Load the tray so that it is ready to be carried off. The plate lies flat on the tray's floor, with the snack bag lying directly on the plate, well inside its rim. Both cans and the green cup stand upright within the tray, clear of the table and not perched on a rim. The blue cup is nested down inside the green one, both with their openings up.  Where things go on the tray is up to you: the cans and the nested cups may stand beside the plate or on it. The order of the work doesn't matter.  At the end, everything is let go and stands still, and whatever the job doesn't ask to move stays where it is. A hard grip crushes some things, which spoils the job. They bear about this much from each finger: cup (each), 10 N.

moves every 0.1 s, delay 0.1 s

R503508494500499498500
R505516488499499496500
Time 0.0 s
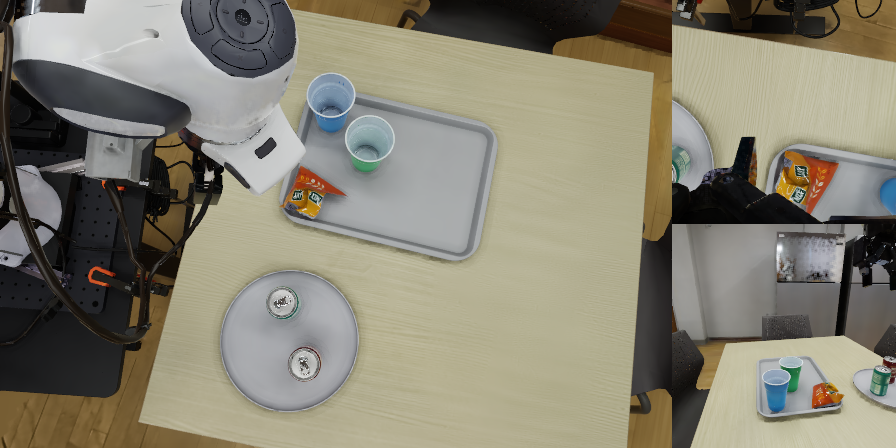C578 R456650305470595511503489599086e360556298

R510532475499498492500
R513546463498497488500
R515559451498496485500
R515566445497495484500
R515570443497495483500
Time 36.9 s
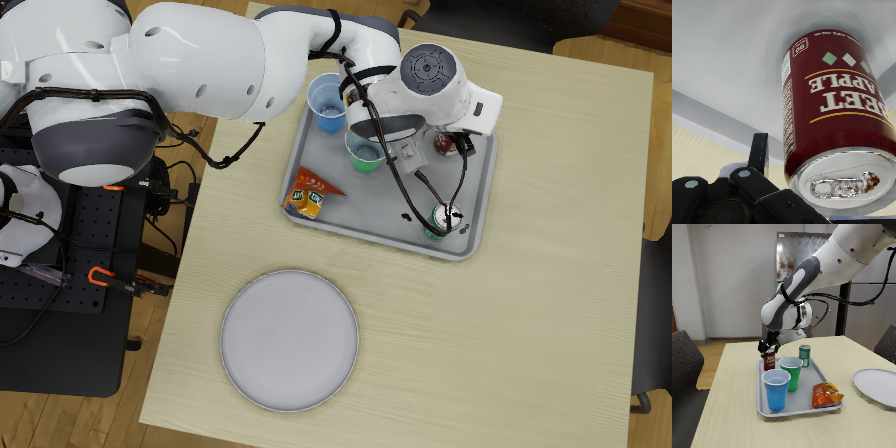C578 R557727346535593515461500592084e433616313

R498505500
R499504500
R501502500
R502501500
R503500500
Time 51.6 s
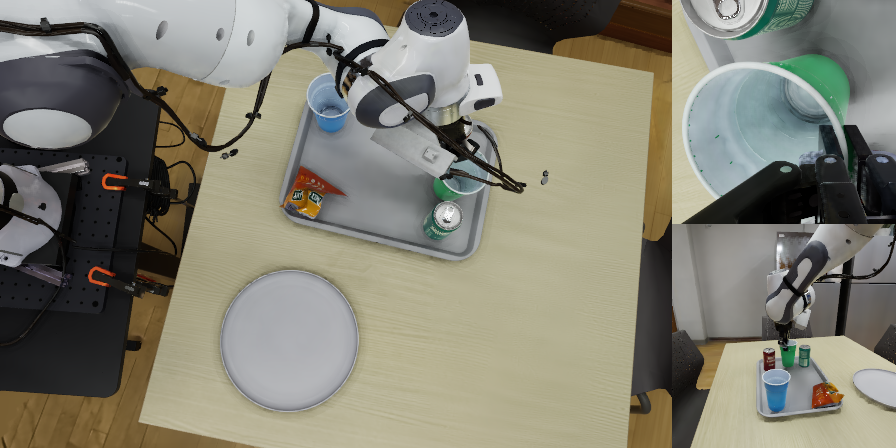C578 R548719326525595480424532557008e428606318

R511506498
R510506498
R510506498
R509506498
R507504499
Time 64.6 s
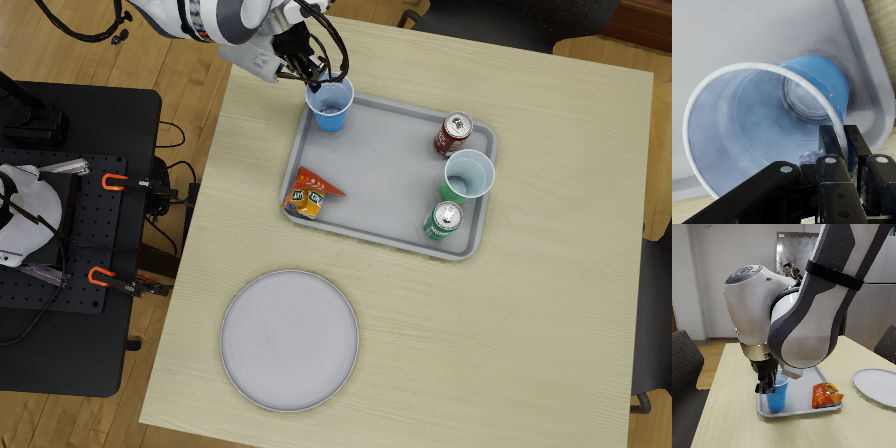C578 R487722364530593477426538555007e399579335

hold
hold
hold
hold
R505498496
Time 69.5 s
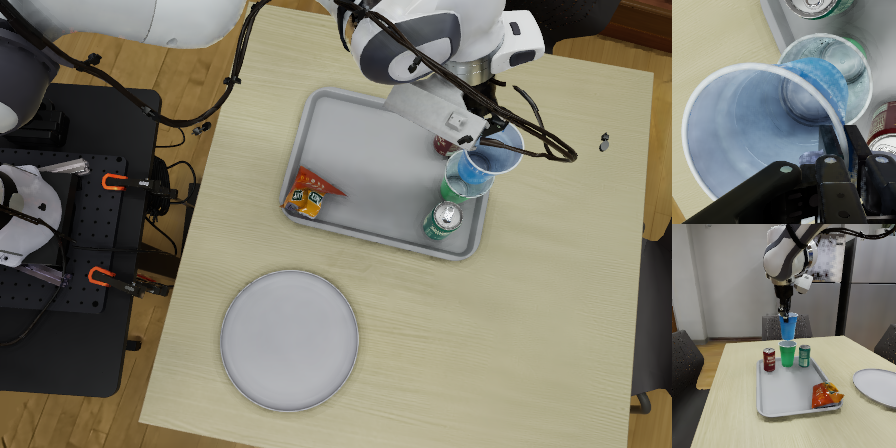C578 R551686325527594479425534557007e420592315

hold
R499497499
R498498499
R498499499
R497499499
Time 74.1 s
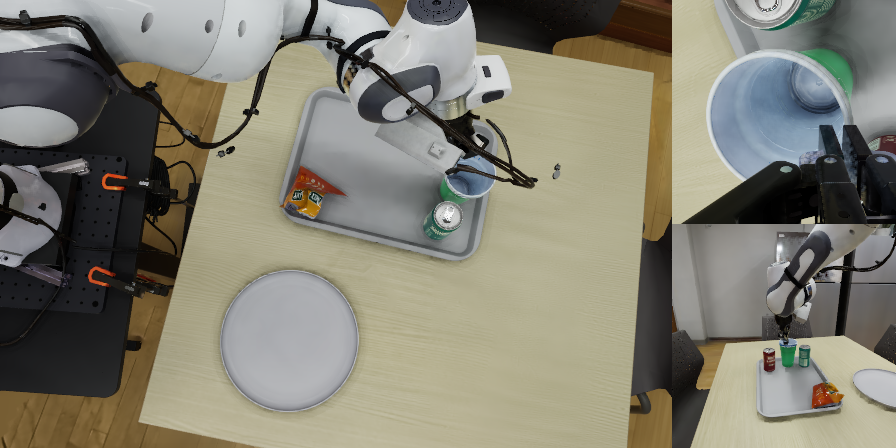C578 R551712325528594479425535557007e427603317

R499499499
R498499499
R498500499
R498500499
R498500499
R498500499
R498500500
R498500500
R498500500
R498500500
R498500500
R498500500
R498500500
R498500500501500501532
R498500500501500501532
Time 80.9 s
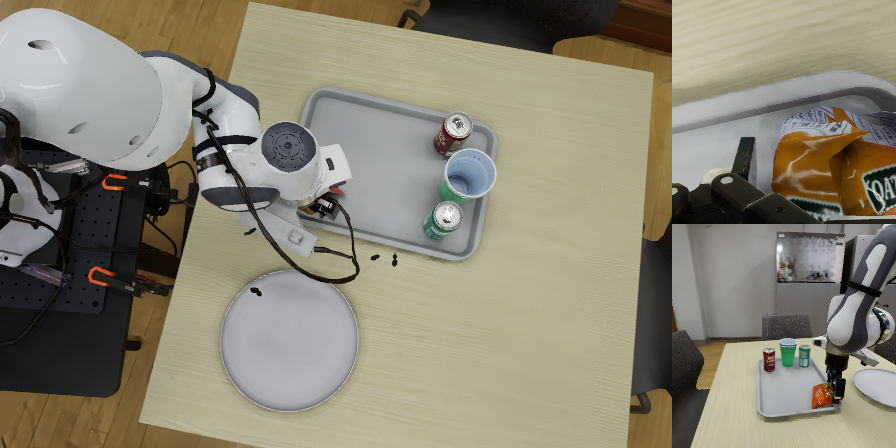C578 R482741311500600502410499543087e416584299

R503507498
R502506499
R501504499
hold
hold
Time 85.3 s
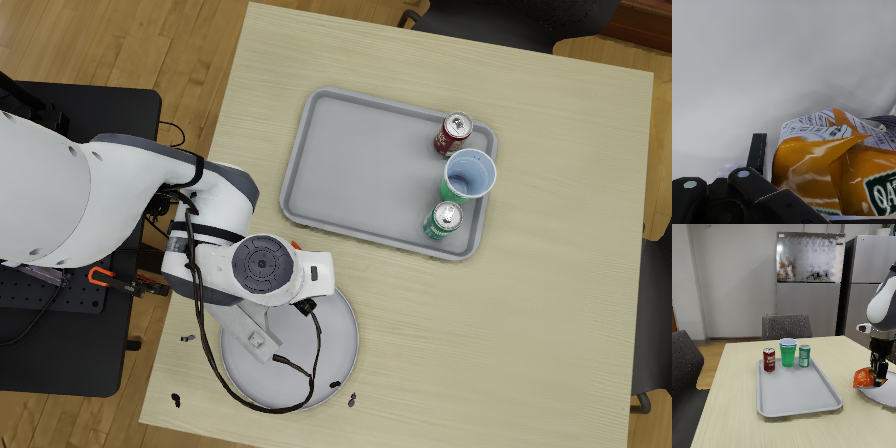C578 R472732263498600500428498570075e406576282

R492515432500513498490
R498522443499511498490
R505526462499507498490
R510527476499504498490
R513523486499502497490
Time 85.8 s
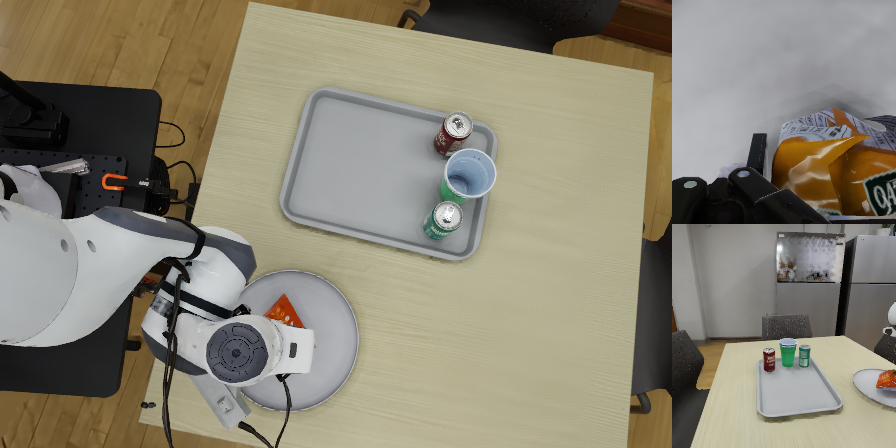C578 R466738244497600502438497578075e406580273

R513519490498501497490
R512512491498501497490
R512506492498500497490
R511502492498500497490
R511502492498500498490
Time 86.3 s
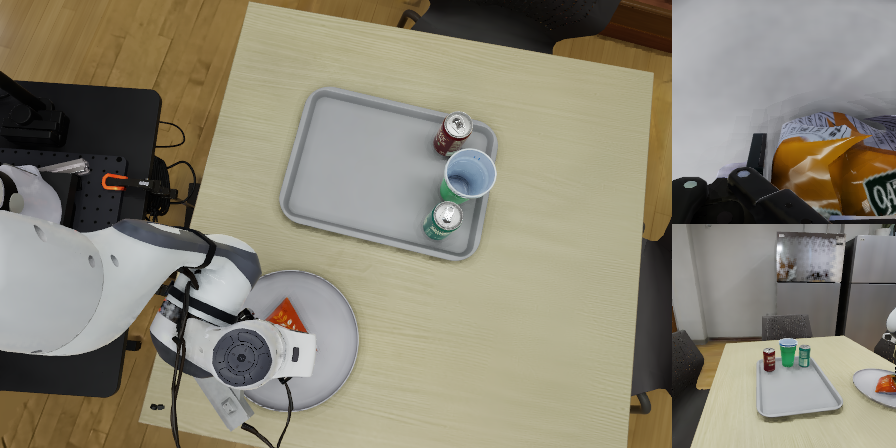C578 R467742243498600502438497579075e409583271

R510503493
R510503493
R508503494
R505503495
R502502497
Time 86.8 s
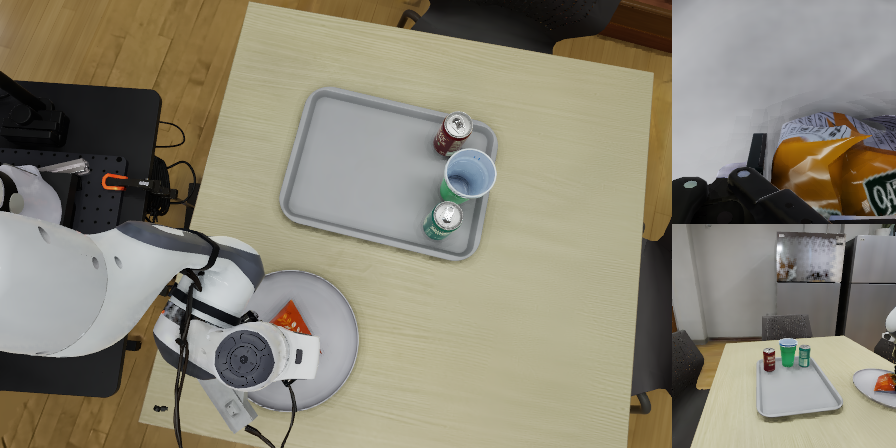C578 R469742242499600501438499579075e410584271

R501502499
hold
R499502500
R499502500
R499502501
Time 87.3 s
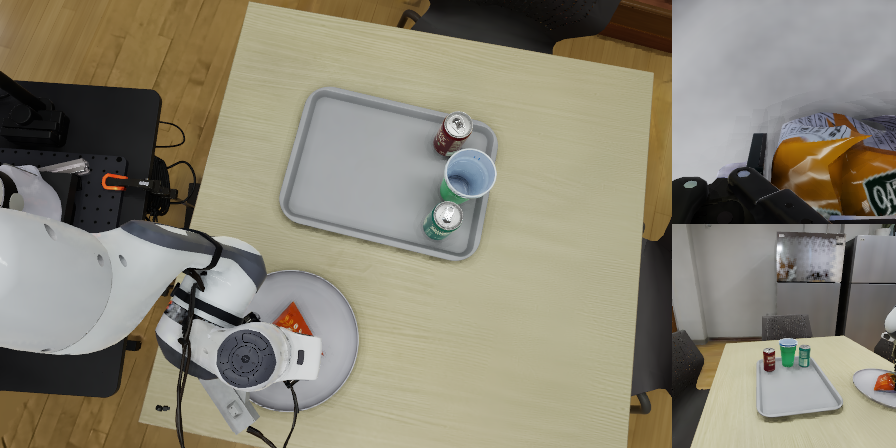C578 R470742241500600500438500579075e411585272

R499502501
R499502501500501500514
R499502501500501500511
R498502501501500500511
R499500501501500500506
R500498500
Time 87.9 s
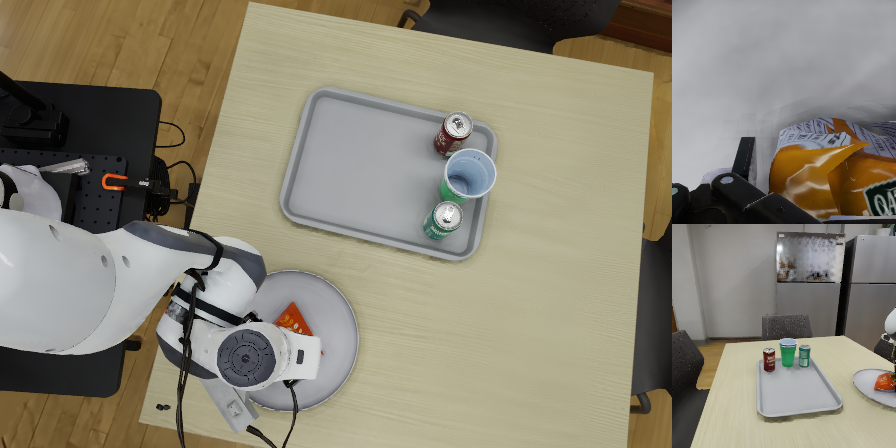C578 R469743242499600500438500579086e411585271

R501495500
R500495500
R499496500
R499496501
R499496501
R499496502
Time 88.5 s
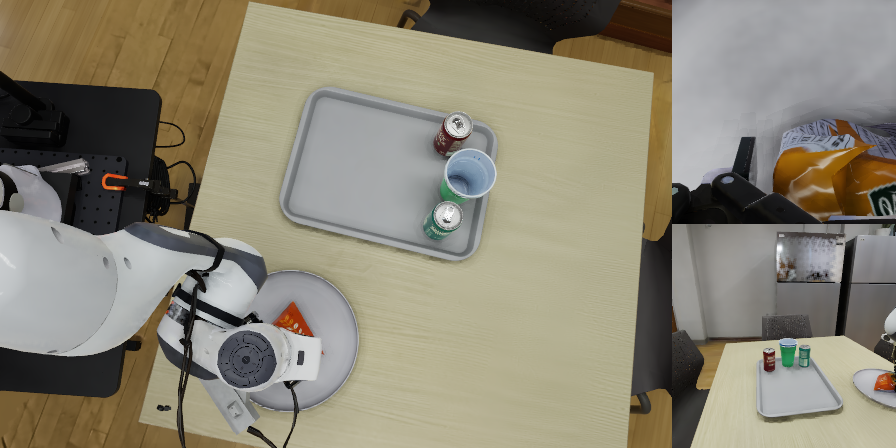C578 R470743241500600500438500579086e411585271

R499485504500501500500
R498474506499502500500
R499461522496510499500
R498452539494518499500
R498453561490527498460
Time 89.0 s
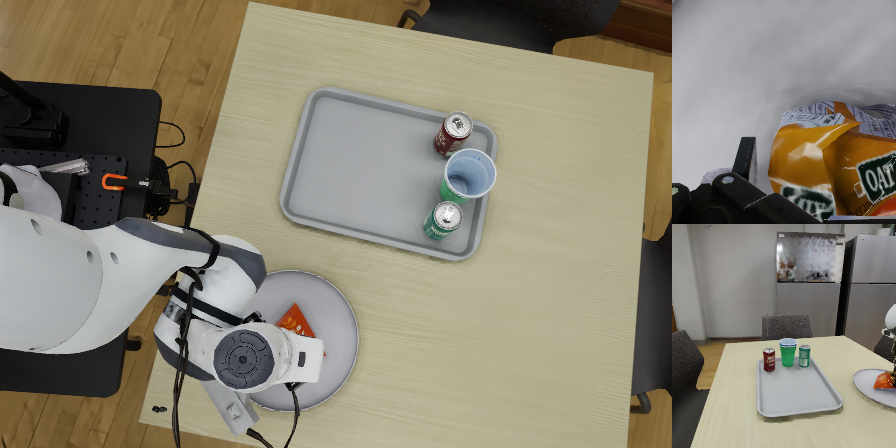C578 R473736243503600498444503583086e408581277

R498458574487532498460
R495471561489526498460
R495479558488526497467
R495483552488528496477
R496485543488527497486
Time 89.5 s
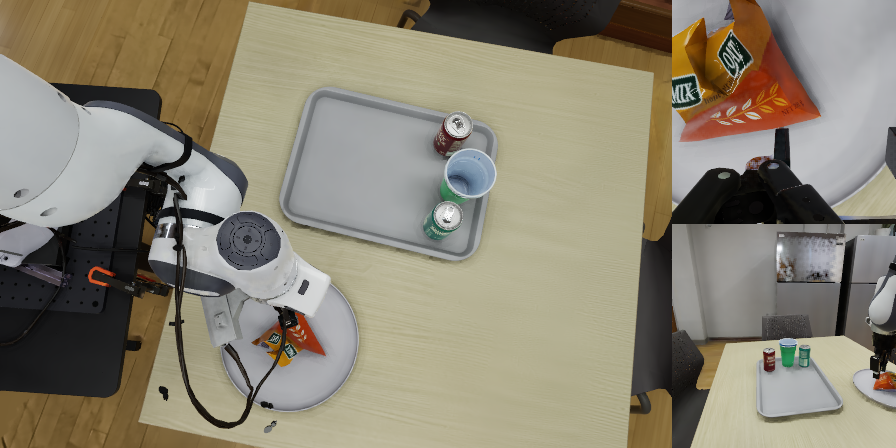C578 R475725267503599484474516595044e404573298

R498486541489524497500
R497489525492517498500
R496492509494510499500
R495495497496506500500
R495496492497504501500
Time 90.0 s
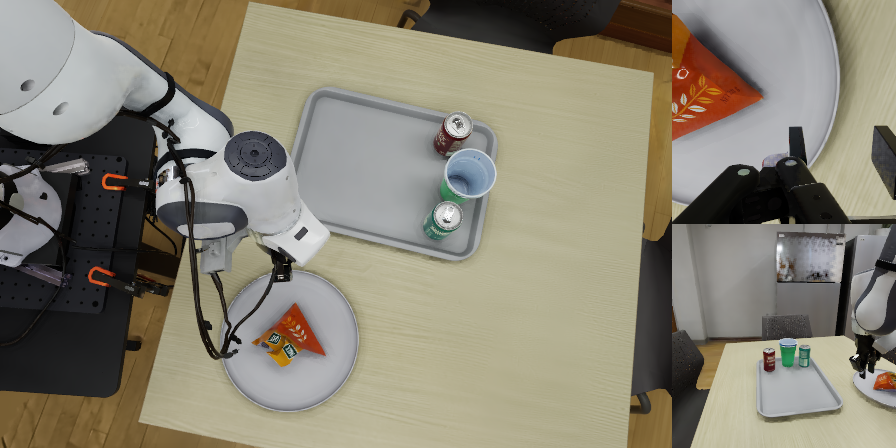C578 R475722279502597476493524597039e402571310

R495496493497502501500
R496497496
R497497498
R498498501
R498498502
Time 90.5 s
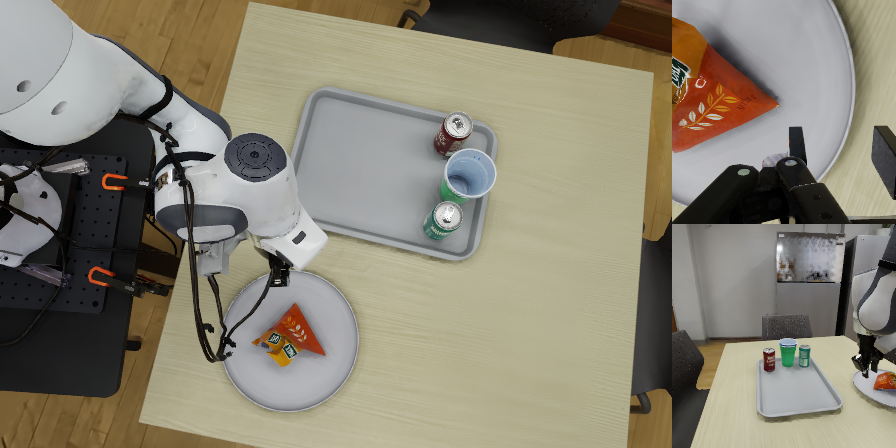C578 R474721277501597474495526596039e401571310

R499499502
hold
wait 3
R500514500
R501528500
R501545500
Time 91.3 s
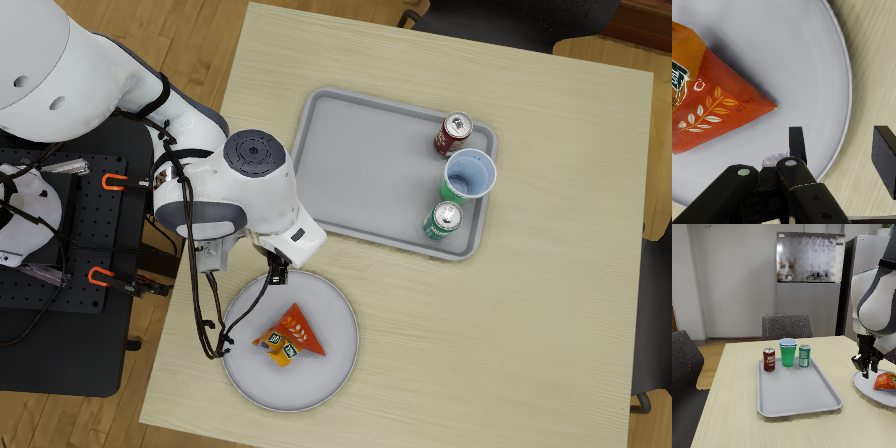C578 R473722277500596474495526596039e403573311

R504559500
R506561499
R509557497
R512546497
R513537498501501498500
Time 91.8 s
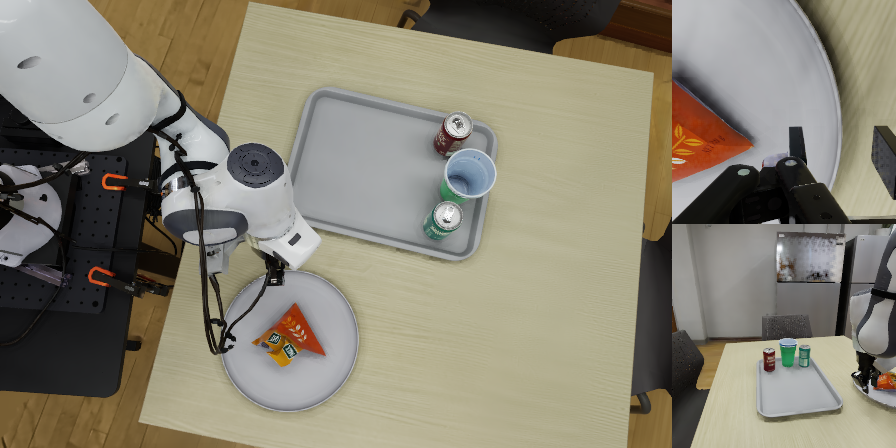C578 R471737277499596473493527596039e411580313

R513526499501501497500
R512519500502502497500
R511514500502502497500
R510512501502501498500
R509512500
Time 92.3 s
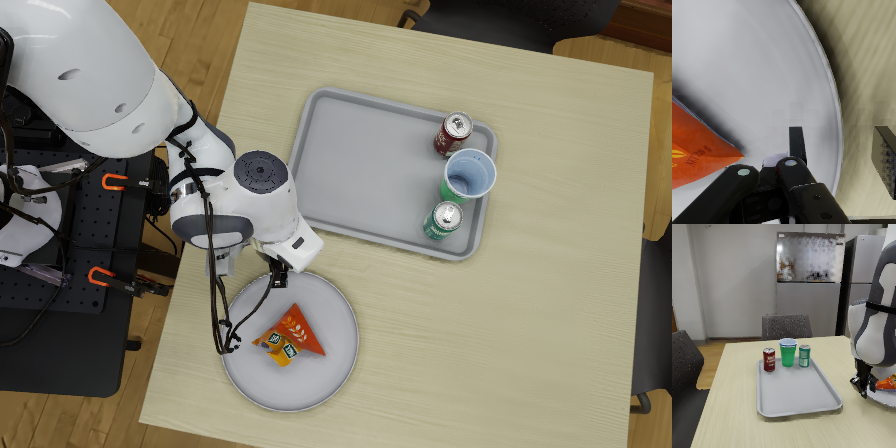C578 R472741277500596473494527596039e415584314

R508512501
R507511500
R505509499
R503505499
R502502499
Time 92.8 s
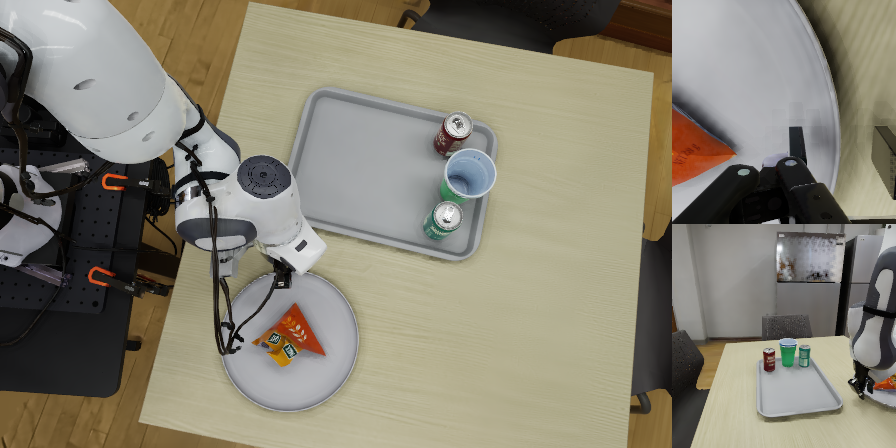C578 R474744277501597474496526597039e417586313

hold
R500498500
R499497500
R498498500
R498498500
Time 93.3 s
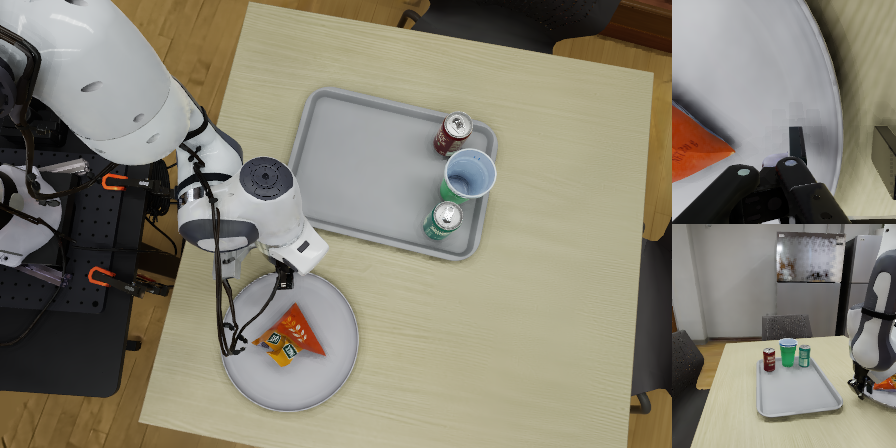C578 R475744277501597474495526597039e417587313

R498498500
R498498500
R498498500
R498498500
R498498501
R498498501
R498498501
R498498501
R498498500
R498499500
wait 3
R500500500500500500460
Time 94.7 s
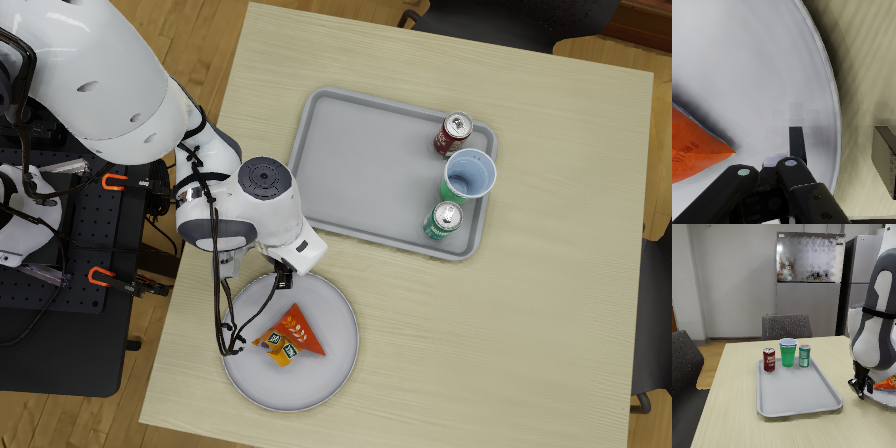C578 R474744277501597475495525597039e417586313

R500500500500500500460
R500500500500500500464
R500500500500500500474
R500500500500500500484
R500500500500500500493
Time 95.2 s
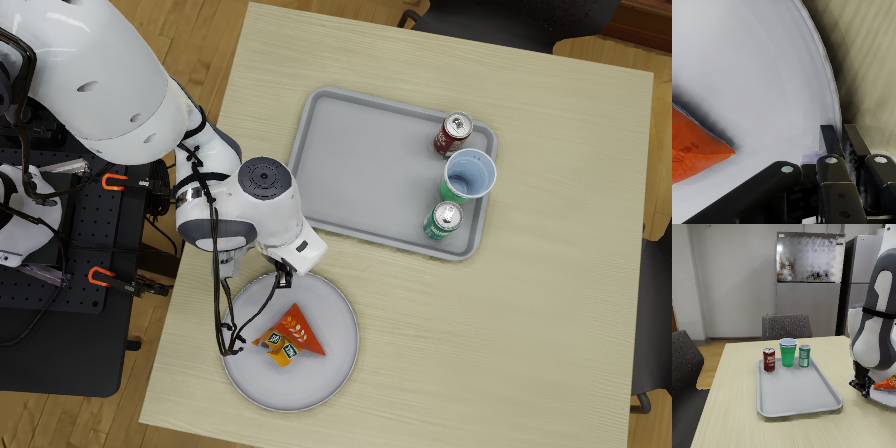C578 R474744277501597475495525597003e417586313

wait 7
R501490503
R501479505
R504470521500497500497
R505464536499494500497
R507467553499490501497
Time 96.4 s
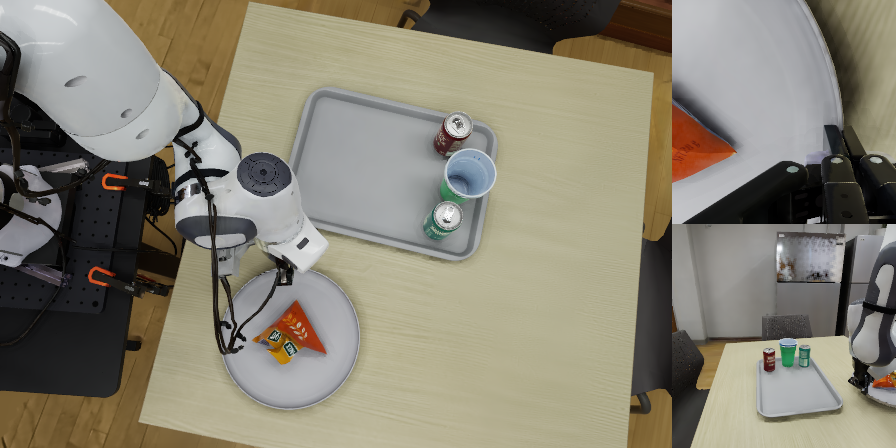C578 R476739281502597476493524597003e414583314

R508472564498488501497
R508480567498488501497
R509485566497489500497
R511489564497489500497
R515490564497489500497
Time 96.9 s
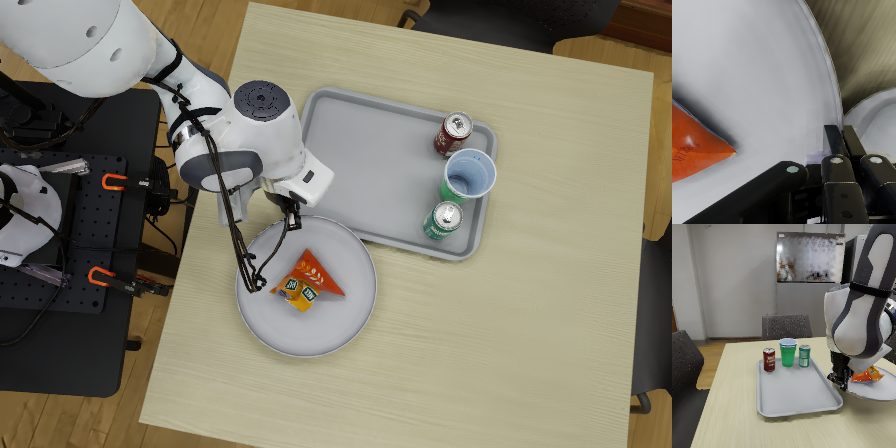C578 R478732306506597477477524594003e406578322

R518491565497489500497
R520491566497489500497
R520492567497489500497
R520493567497489499497
R521495567497489499497
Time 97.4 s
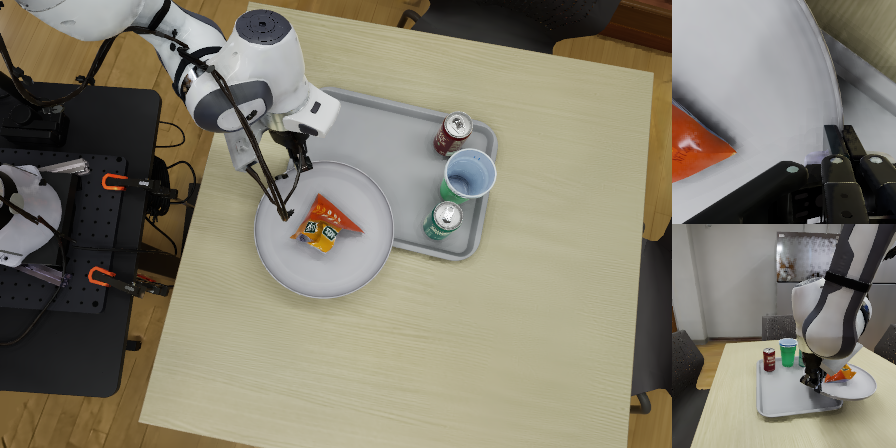C578 R482728332510597479462523590003e402578329

R522498567496489499497
R526506564496489499497
R529513562496489499497
R531523547496492499497
R532531533495493499497
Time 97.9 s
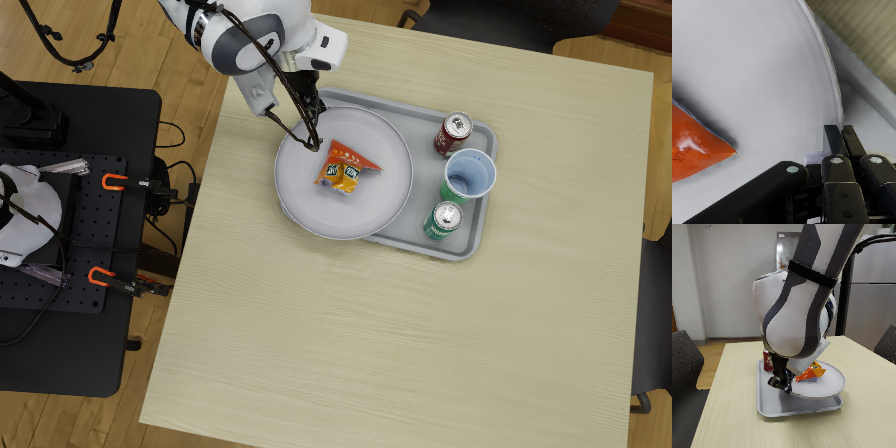C578 R487727355513597481451523584003e403582335

R529533517495496500497
R526532507496497500497
R520524503497498500497
R515516502
R511510503
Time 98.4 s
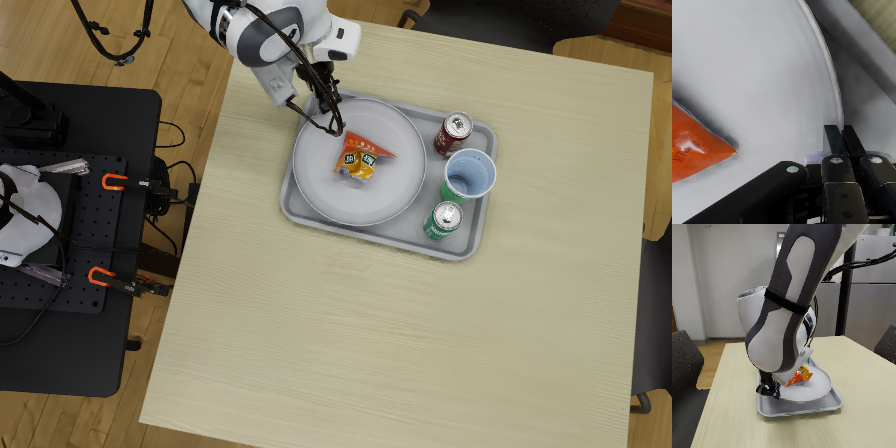C578 R493735358514597479448525582003e407590340

R509507504
R507506505
R505506504
R504506501
R502504500
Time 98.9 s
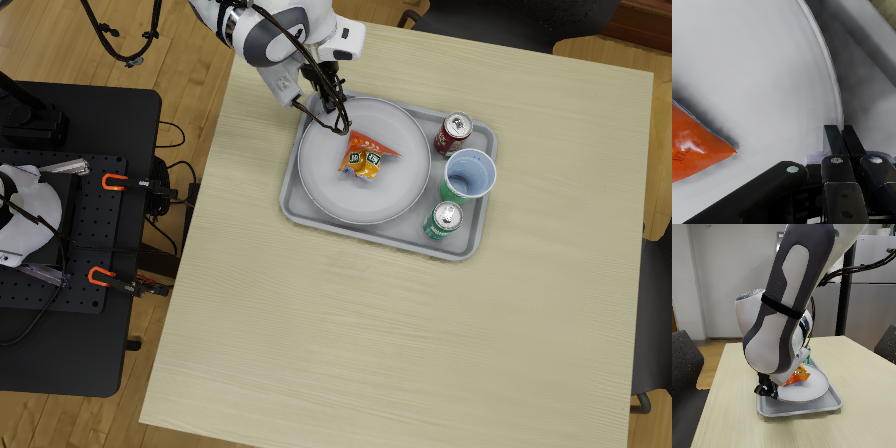C578 R495736360514597479447526581003e409592340

R501501499
hold
R499498499
R499498500
R498498500
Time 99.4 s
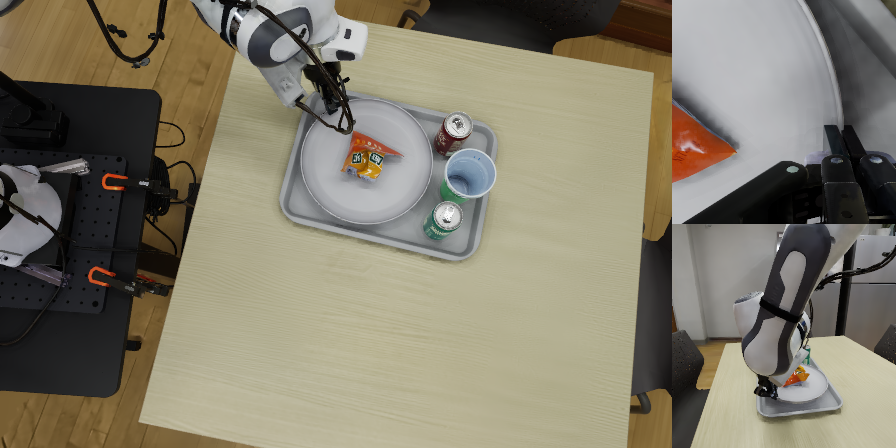C578 R495737360514596478447526581003e409593341

R498498500
R498498500
R498498500
R498498500
R498498500
R498498499
R498498499
R498498499
R498499499
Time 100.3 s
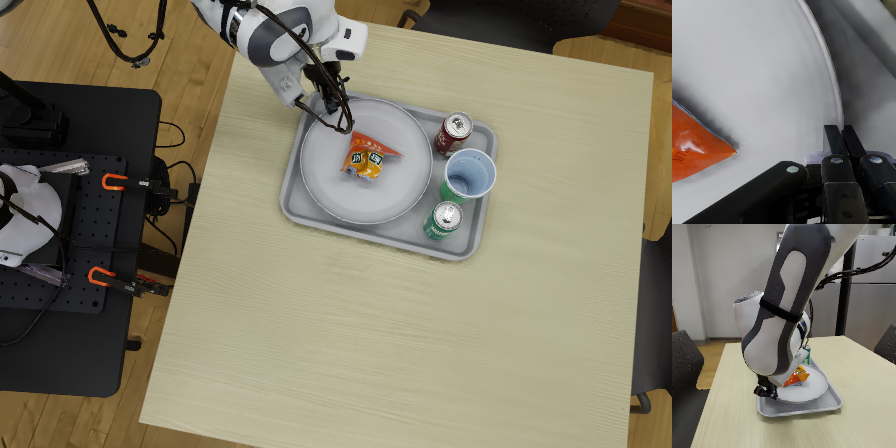C578 R496736360515596478447526581003e409593341

R498499499
R498500499
R498500499
hold
hold
R500505501
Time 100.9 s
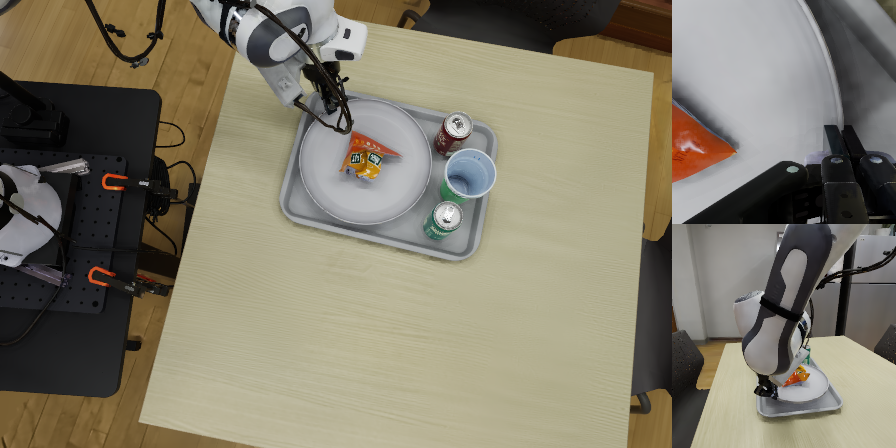C578 R495736359514596478448526581003e409593340

R501511502
R501516502
R502520502
R504521502
R506521502
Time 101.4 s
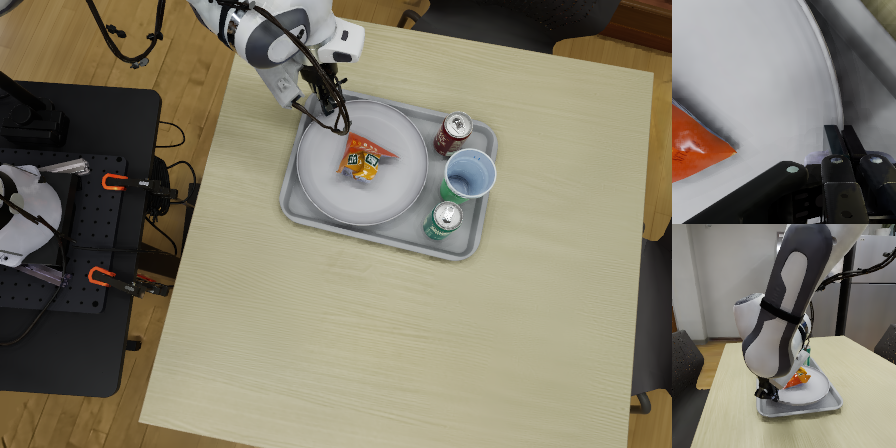C578 R493739359513596477447526581003e409593341

R509517503
R510513504
R511510505
R512509505
R512509505
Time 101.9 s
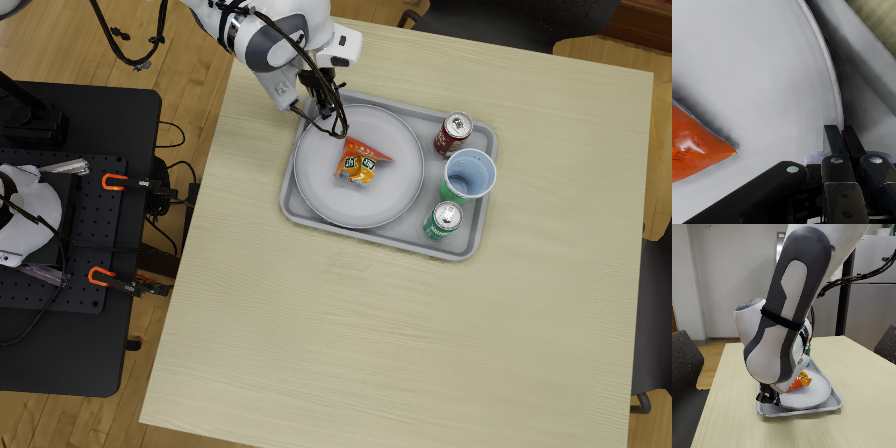C578 R492741358512596477447526581003e410595341

R512509505
R510509504
R508507503
R505504502
R502501501
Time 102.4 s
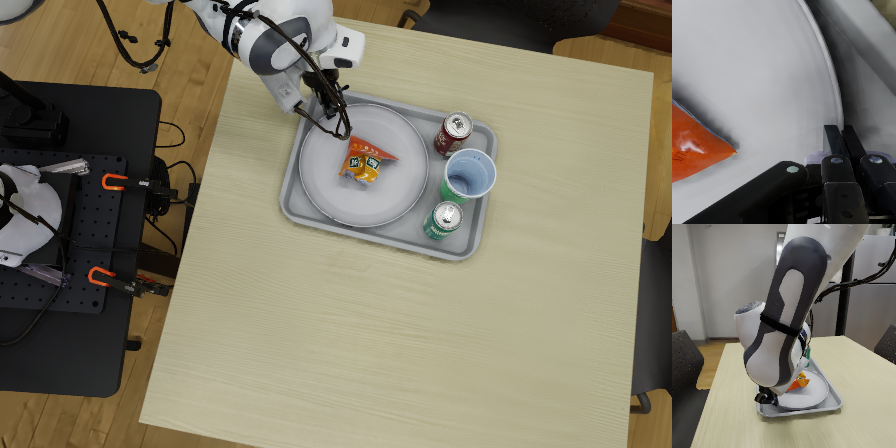C578 R495743360514596478447527581003e411597342

hold
hold
hold
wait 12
R498500500500500500521
R498500500500500500521
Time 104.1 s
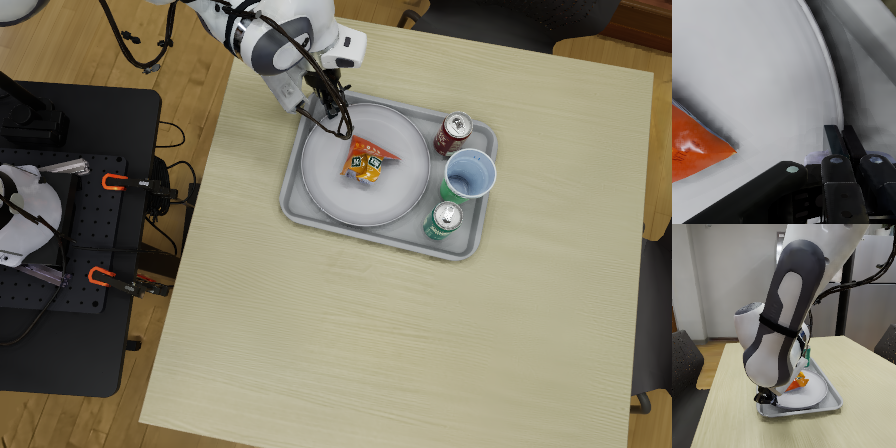C578 R496743360515596478447527581005e411597342

R498500500500500500519
R499499500500500500509
hold
hold
hold
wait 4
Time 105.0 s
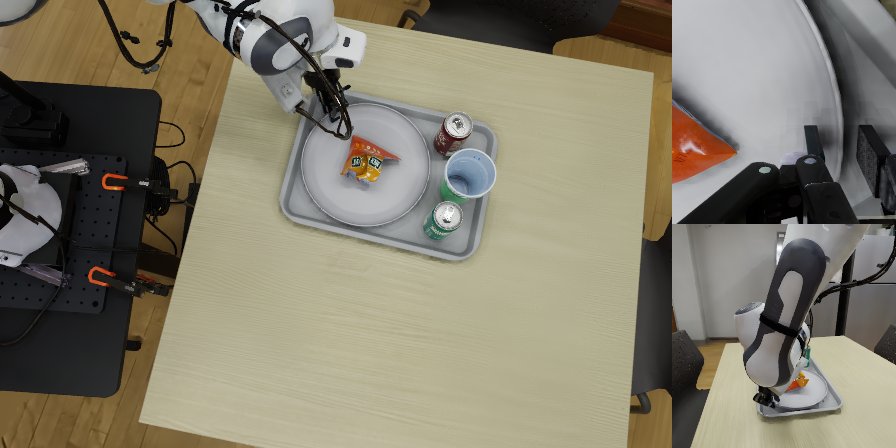C578 R495742360515596478448526581024e410595341

R499488500
R498475500
R494452496
R489433492
R481418485498500501540
R476410479497499502540
R470408475497498502540
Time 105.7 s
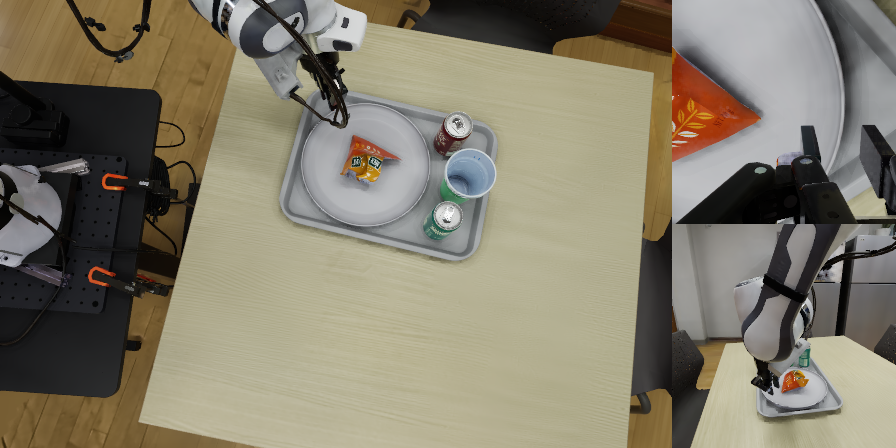C578 R494722360516597480449525582036e403583335

R467409472497498502540
R467414472497498501540
R468419473497498501532
R473432476498498501523
R478445480498498501514
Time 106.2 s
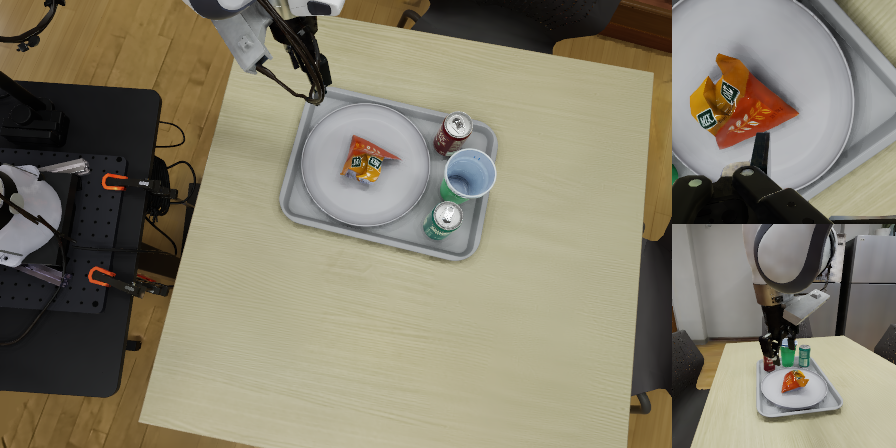C578 R484692353515597479449525582082e387566321

R486465484498498501505
R493482488497498501500
R498493491497498500500
R502498493496498500500
R504498494496498500500
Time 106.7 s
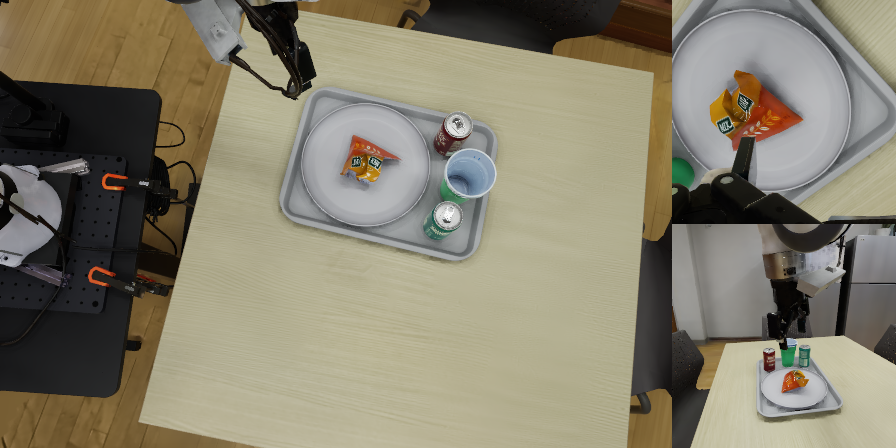C578 R479684350514597480449524582086e379561314

R506496495497498500500
R505496496
R505496497
R505497499
R504497500
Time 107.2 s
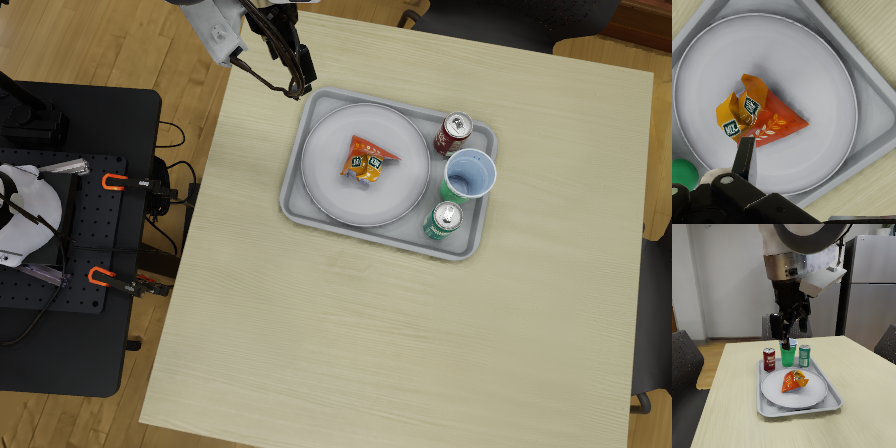C578 R480683349514597478447526581086e379561314

R503499501
R502500501
R501501501
R501502501
R501502500
R501502500
R501502500
hold
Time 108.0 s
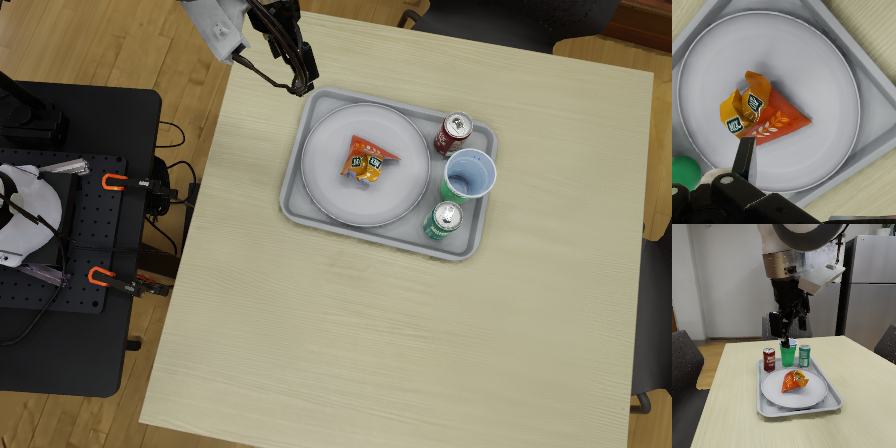C578 R481683349514596478447527581086e380561314

hold
hold
hold
hold
hold
